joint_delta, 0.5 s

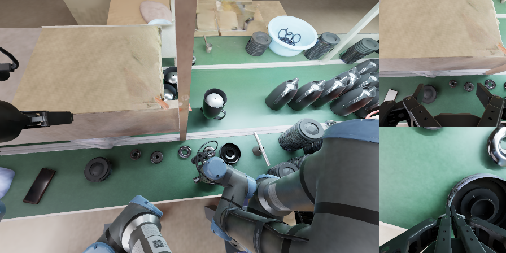R joints -33 -100 -162 -8 90 37, 232 -126 43, -1 1 -100, 34 -94 -1, 3. L joints -45 -53 -111 -85 69 41, 371 305 531, 49 -1 -87, -1 -100 0, 87. Camera 162 -2 896, 40 -9 -91, -10 -99 5

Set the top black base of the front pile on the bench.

R503479500516497503523
